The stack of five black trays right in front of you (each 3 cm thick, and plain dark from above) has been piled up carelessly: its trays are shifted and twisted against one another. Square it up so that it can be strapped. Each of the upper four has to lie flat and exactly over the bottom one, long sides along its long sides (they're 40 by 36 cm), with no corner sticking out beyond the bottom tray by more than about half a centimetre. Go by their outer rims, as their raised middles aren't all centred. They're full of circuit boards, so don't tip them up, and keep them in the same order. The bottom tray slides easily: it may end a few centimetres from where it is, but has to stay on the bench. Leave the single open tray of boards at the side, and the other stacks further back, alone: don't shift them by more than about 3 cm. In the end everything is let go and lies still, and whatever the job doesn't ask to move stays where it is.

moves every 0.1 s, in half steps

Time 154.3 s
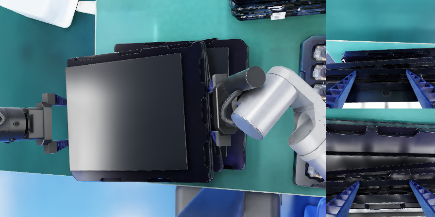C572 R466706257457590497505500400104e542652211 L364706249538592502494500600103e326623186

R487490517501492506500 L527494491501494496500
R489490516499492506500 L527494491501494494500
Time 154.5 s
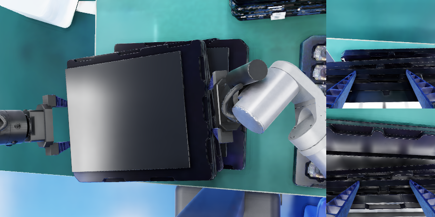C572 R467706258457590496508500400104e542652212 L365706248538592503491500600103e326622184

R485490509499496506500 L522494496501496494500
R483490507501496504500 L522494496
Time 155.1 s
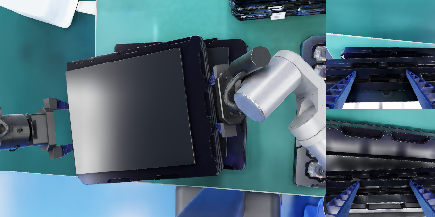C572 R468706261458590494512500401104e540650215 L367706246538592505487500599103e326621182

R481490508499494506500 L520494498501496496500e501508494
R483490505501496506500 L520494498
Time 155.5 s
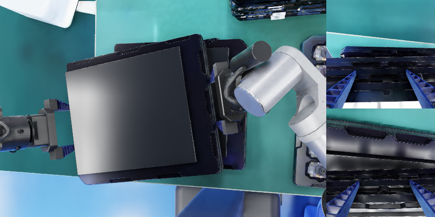C572 R468706262458590494514500401104e540650216 L367706246538592506486500599103e326621181

R479492498 L516494501
R479490498499500506500 L516494501
R479490498499500506500 L516494501
R479492498499500506500 L516494501
R479492496499500506500 L516494501
R479492498499500506500 L516494501
R479490498499500506500 L516494501
R479490498499500506500 L516494501
R479492498499500506500 L517494503
R479492496499500506500 L517494503
R477490494499500506500 L513494504499502496500
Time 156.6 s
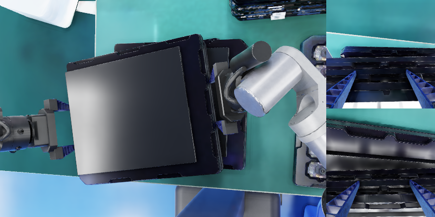C572 R468706262458590494513500401104e540650216 L367705246538592506486500599103e326621181

R474490492499500506500 L511494504
R481492493501500506500 L504496501
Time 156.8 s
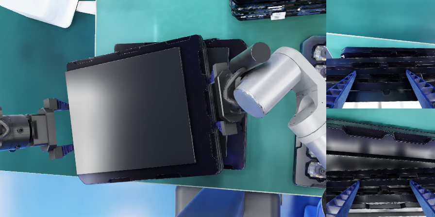C572 R468706262458590494513499401104e540650216 L367705246538592505487500599103e326621181

R489494498501500506500 L502498500501500494500
R502496500 L496500499
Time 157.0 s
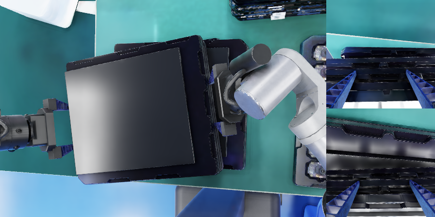C572 R467706262457590494513500401104e540650215 L367705246540592505487500599103e326621181

R515496503 L491500497
R517506503 L488508500
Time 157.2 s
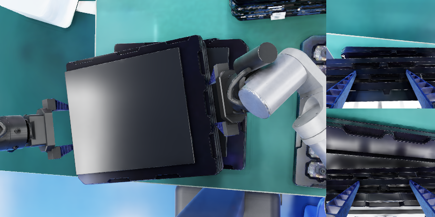C572 R468705262455589494514500401104e541650215 L366705246540591506487500599103e326621180

R515516503 L486516501500500498500
R506528499 L491526504501500494500
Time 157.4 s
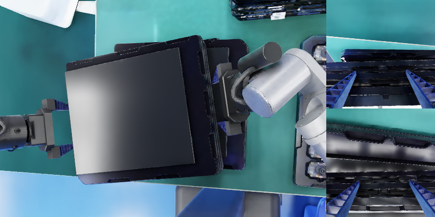C572 R470708262455589494513501401104e542651214 L365708246542591506487499599103e326624181

R502536498 L495534507501500492500
R493530493 L503530506
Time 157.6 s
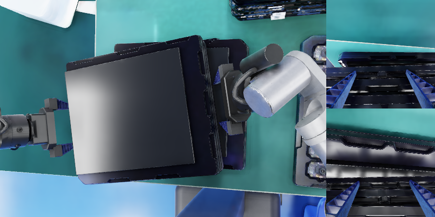C572 R470710262455589495513501401104e541651213 L364710247544590506487500599103e327626181

R489522496 L507522507499498496500
R485510497 L511510506
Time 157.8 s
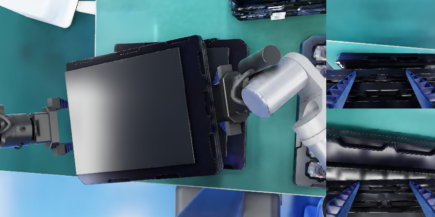C572 R469713262455589494513500401104e540652213 L366713247545589506486500599103e328629182

R483504495 L513504504
R483500497 L515500503
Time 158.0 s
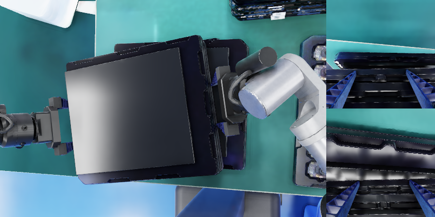C572 R468713261456589494513500401104e540653213 L366713248545589506486500599103e328629182

R481500497 L516500501
R482496499 L519496503
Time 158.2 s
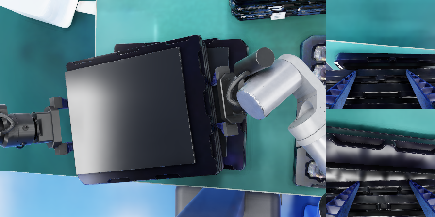C572 R468714261457590494513500401104e539653213 L366713248544590506486500599103e328629182

R479492498 L523492502
R481490497 L525492506
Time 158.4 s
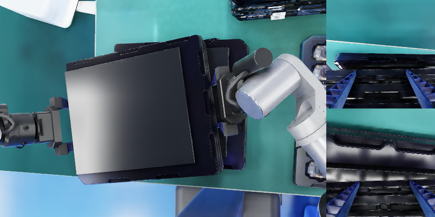C572 R468714261457590494513500401104e539653213 L366713248543590506486500599103e328629182

R486490499 L528492509501502496500
R491490497499502506500 L533492514501504494500
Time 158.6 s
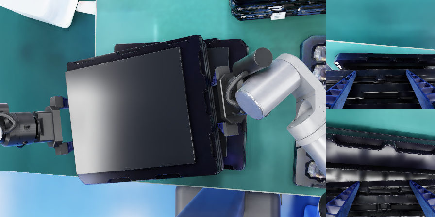C572 R468714261458590494512500401104e539653213 L367713248542591505487500599104e328629183

R498490498499504506500 L538490520501504494500
R502488500501504506500 L541490523501506494500
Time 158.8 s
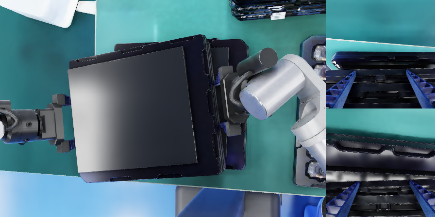C572 R470714261457590495511500401104e540653213 L368713249542591505488500599104e328630185

R504488501501504506500 L543490527501506494500
R507486503499506506500 L546490528503506493500
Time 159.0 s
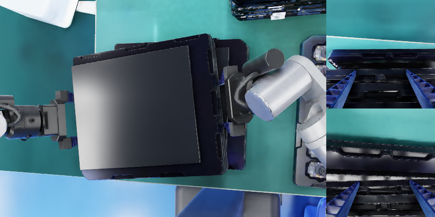C572 R472714261458590496509500400104e542652211 L371713252542591504490501600104e329631187

R505486503499506506500 L546490528503506493500
R504488501501506506500e505506485 L545490526501506494500
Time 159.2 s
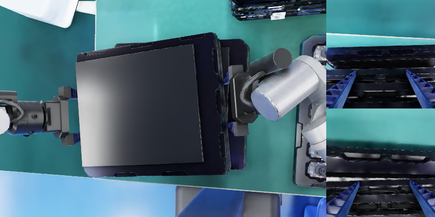C572 R475713262458590496507499400104e543652210 L373713254542591503492500600104e330633190

R504488501501506506500e505508485 L545490526501508494500
R506490501501506506500 L546490528501508494500
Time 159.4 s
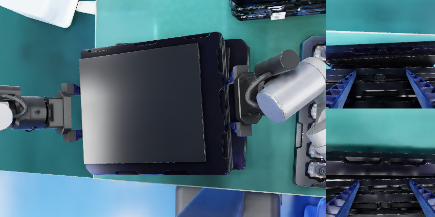C572 R478713262457590498504499400104e544652208 L376713257542591502495500600104e332634194

R507490505501506506500 L548492528501506494500
R507490505501506506500 L547492526501506494500
